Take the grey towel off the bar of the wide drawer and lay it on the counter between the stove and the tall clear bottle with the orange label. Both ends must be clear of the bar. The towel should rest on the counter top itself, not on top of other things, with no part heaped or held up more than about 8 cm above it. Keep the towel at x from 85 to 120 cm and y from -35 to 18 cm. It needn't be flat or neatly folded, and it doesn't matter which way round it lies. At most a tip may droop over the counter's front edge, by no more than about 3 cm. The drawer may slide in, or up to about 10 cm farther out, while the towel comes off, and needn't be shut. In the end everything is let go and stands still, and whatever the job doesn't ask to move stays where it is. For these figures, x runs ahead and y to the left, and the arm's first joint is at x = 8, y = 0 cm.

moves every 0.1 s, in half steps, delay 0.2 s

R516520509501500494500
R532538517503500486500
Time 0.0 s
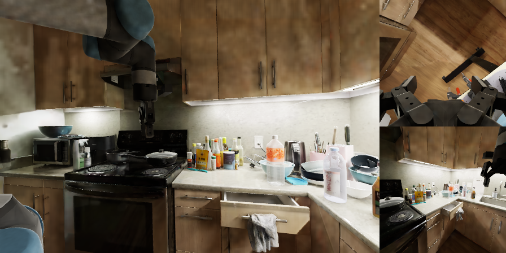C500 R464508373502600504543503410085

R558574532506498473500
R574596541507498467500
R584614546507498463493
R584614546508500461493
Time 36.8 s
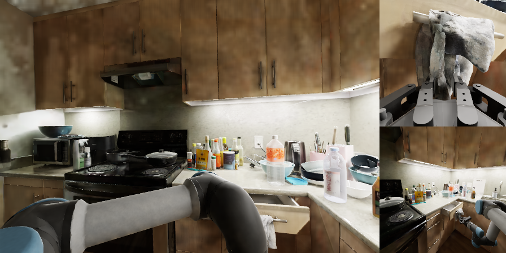C500 R572634427562514577578479441024

R496482477474522477490
R496478477472522476490
R496476477472522476490
R496476477470520476490
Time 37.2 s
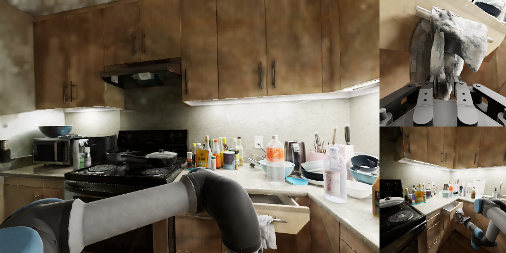C500 R571632423574516566566460436024

R496474477471520475490
R496468477468518475490
R495464479466518474490
R496458482462516477490
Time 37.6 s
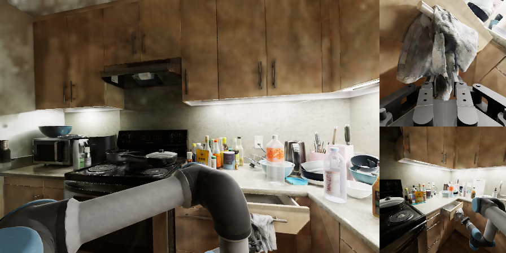C500 R571629418584516552550439439024

R495456484460514478490
R497452485459510480490
R497450485456508480490
R498448487456508480490
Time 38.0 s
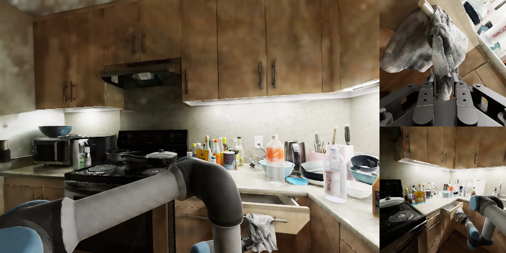C500 R571622413591515539533417456024

R496448486456510480490
R496458491466508483490
R498466492475506488490
R498480499487502495490
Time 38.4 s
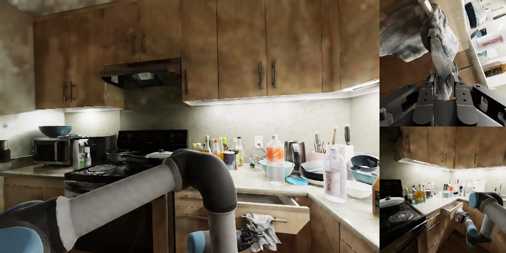C500 R570615411594514530522406475024

R497486501
R498492504
R498492504
R498492504
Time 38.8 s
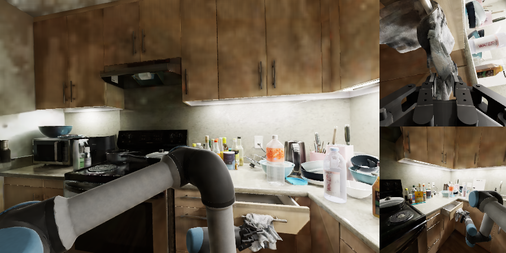C500 R570614410595514528520404481024

R498492504
R498494504
hold
hold
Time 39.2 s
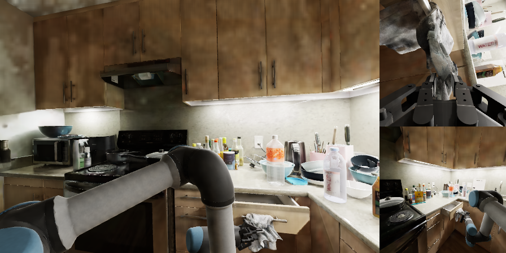C500 R570613410595514529520404481024

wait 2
R502476505494498499490
R503452511485494499490
R506422519477492496490
R507410524473490494490
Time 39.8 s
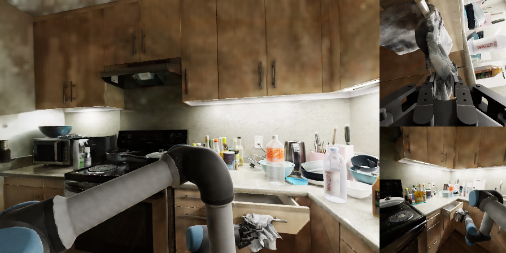C500 R570609411594514529520403485024

R508404534476492494490
R510408544478492495490
R511412559484492496490
R513414567489492496490
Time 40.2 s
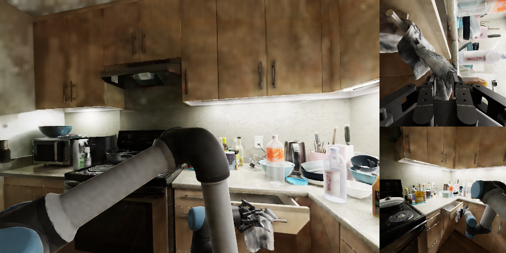C500 R572592417593516532517401501024

R512414573495492497490
R514414574496492498490
R513410576499488502490
R511408579501486503490
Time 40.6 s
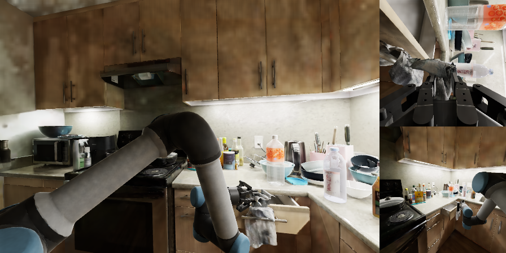C500 R574577430592517536515401508024

R507400575502484505490
R507394570503484506490
R502380558504482509490
R496372553505480512490
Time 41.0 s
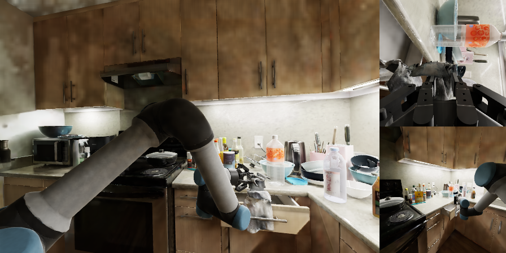C500 R575560443587520545518402509024

R491362541504478514490
R491362534504478514490
R490360522502478513490
R486360517499478513490
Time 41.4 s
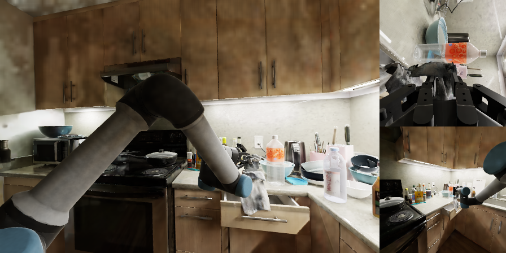C500 R573534452577527558525404511024

R484362509499476513490
R483364506499476515490
R488394500499482511490
R493420501500488509490
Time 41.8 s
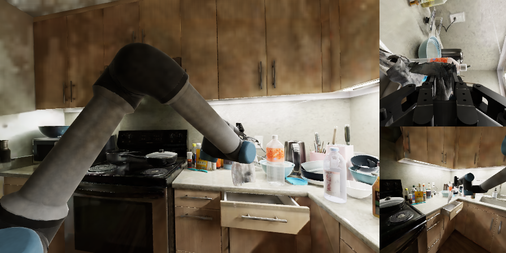C500 R570513455566533567532406515024

R500462500
R503480499
R505494498
R505496498
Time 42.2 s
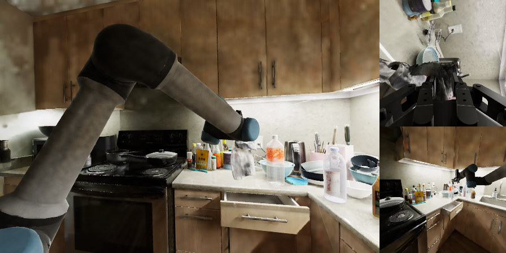C500 R568503455561536571535408518024

R505496498
R505496498
R504498497
hold
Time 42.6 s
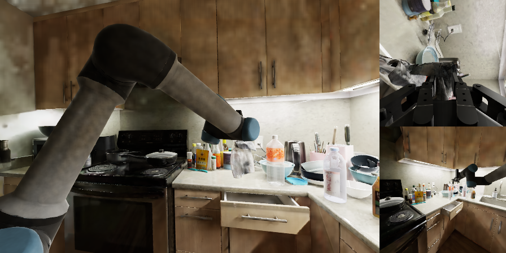C500 R569502455561536571534408517024

hold
hold
hold
hold
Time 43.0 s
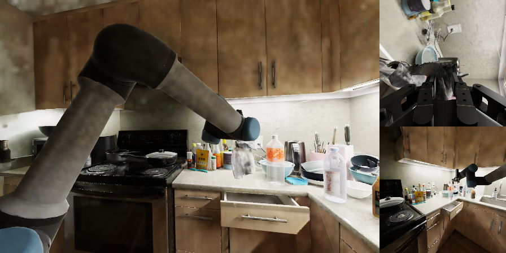C500 R569502455561536571534408517024

hold
hold
hold
hold
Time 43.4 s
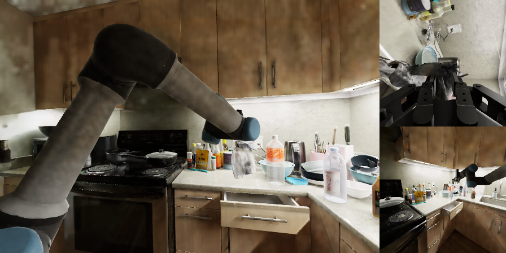C500 R569502455561536571534408517024

hold
hold
hold
hold
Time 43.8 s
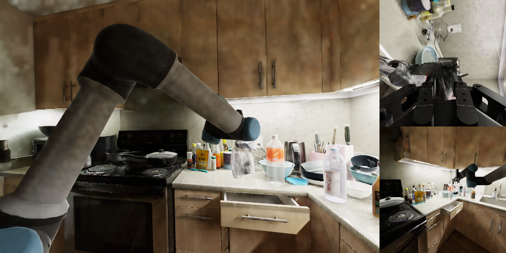C500 R569502455561536571534408517024

hold
hold
hold
hold
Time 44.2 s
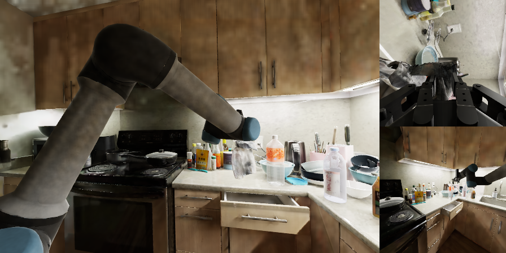C500 R569502455561536571534408517024

hold
hold
hold
hold
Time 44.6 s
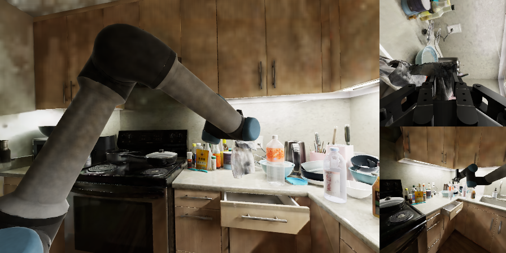C500 R569502455561536571534408517024

hold
hold
hold
hold
hold
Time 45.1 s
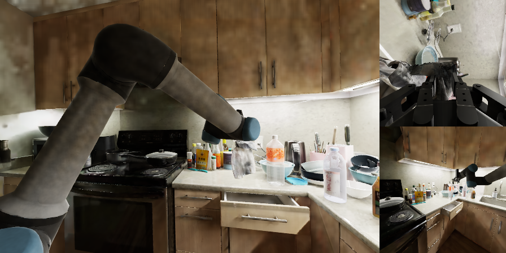C500 R569502455561536571534408517024

hold
R506510526499492502490
R510520551497484505490
R521538598494468511490
R526548624494458515490
R520564641494454515490
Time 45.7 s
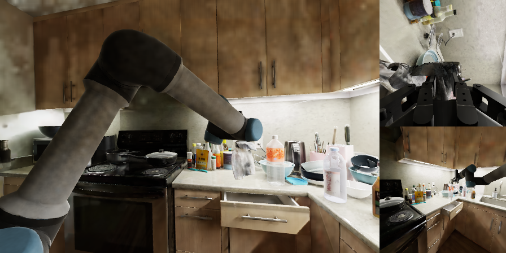C500 R571505463553539575536409522024

R510572636494458515490
R483588614493468512490
R461598592492476510490
R433608564495488504490
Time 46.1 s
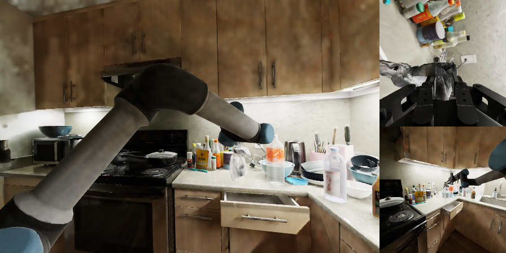C500 R573518487527546585537414535024

R420608550496494503490
R413608537
R413608537
R413612534497500501490
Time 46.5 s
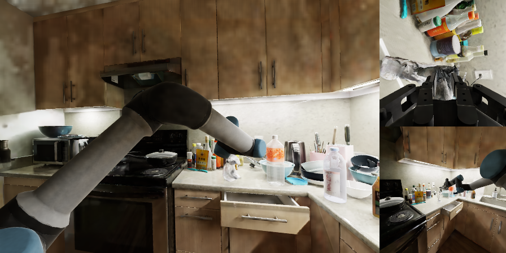C500 R560536496522548585537415539024

R413612534
R417610530
R420606529
R425600525
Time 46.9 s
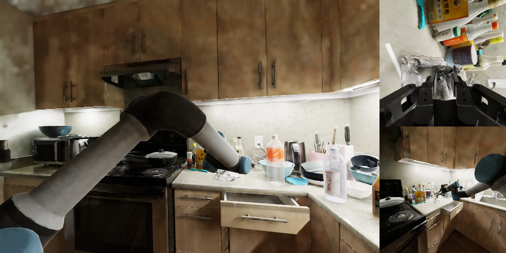C500 R545555502522549585537416539024

R428594522
R440580517
R450568516
R458556514
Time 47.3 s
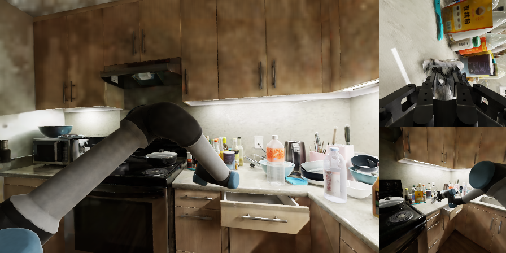C500 R533571506522549585537416539024

R464550512
R476534507
R486520504
R493510501
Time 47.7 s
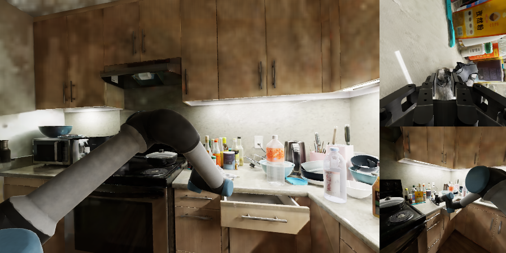C500 R528579508522549585537416539024

R495510502
R497506501
hold
hold
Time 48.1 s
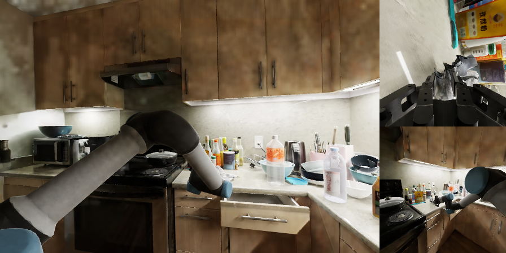C500 R527580508522549584537416540024

hold
hold
hold
hold
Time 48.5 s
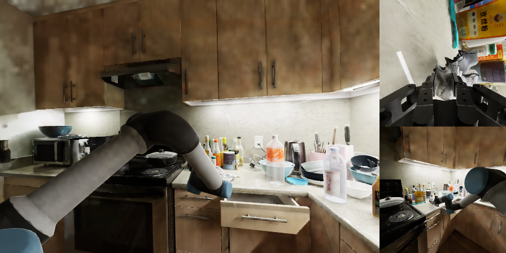C500 R527580508522549584537416540024

hold
hold
R499498497498500499523
R499498497498500499523
R498494495500500500529
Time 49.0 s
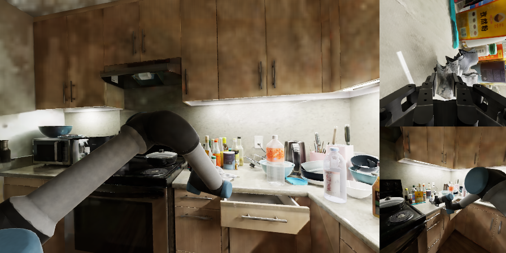C500 R527580508522549584537416540024

R498490492500500500519
R493480476500500500512
R493470459500500500506
R487454440501500498508
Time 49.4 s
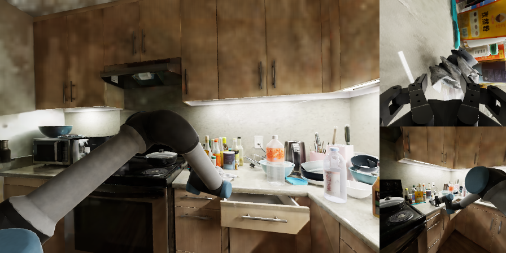C500 R526580506522550584537417541053

R488444431
R484424418
R482410408
R480404407
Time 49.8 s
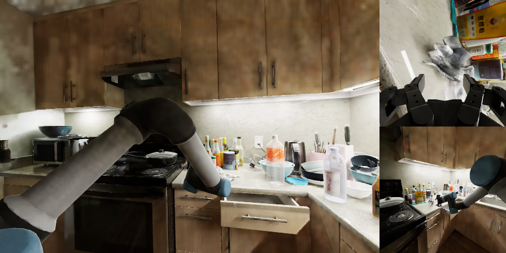C500 R523572495522551584537417541061

R482408412
R487428436
R492446452
R499474477
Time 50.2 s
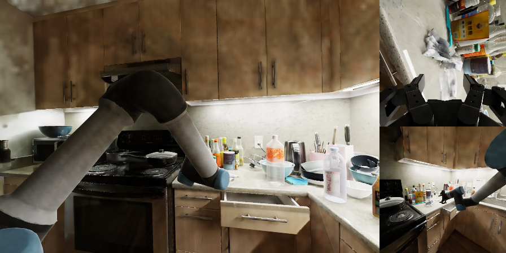C500 R519557479522550584537416541061

R501486487
R502494496
R502494496
R504492497
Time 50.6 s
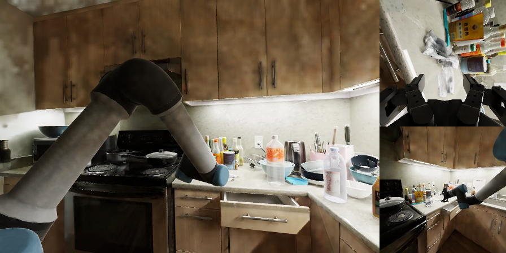C500 R518554477522550584536416541061

R504492497
R501496498
hold
hold
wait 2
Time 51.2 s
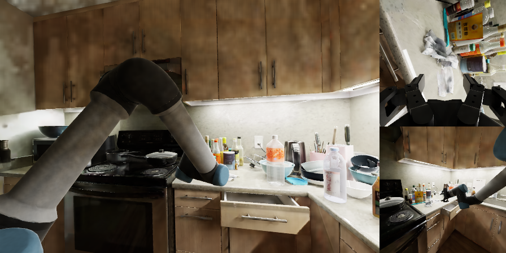C500 R519554476522550584536416540061

hold
hold
hold
hold
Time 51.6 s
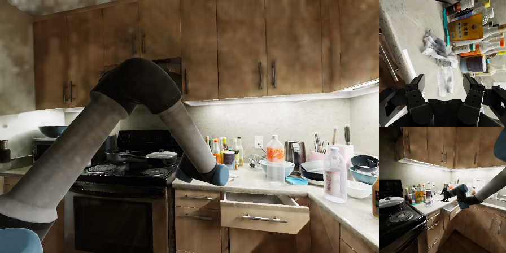C500 R519554476522550584536416540061

hold
hold
hold
hold
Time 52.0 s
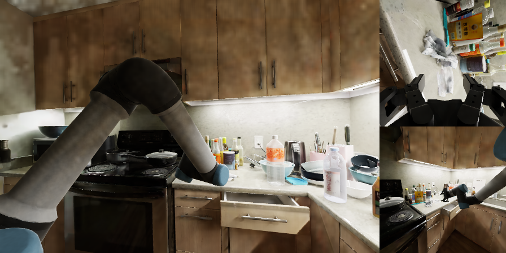C500 R519554476522550584536416540061

hold
hold
hold
hold
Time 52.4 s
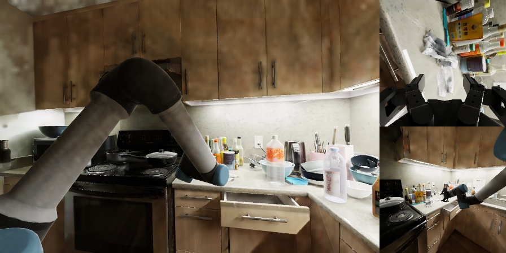C500 R519554476522550584536416540061

done
